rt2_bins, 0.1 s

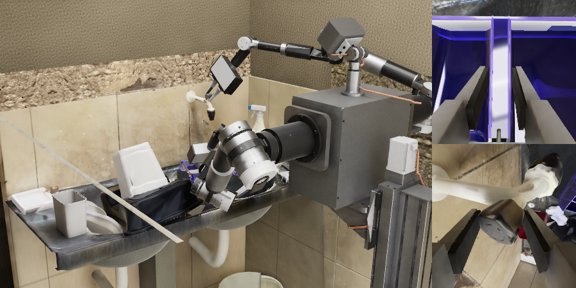R 848 -126 340, 52 33 -79, -85 14 -50, 32. L 748 -11 78, 68 -19 -71, -27 -96 0, 18. Camera -946 1201 839, 76 -58 -30, -60 -80 0

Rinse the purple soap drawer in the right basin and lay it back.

0 128 128 128 128 128 128 180 138 124 121 127 128 122 218
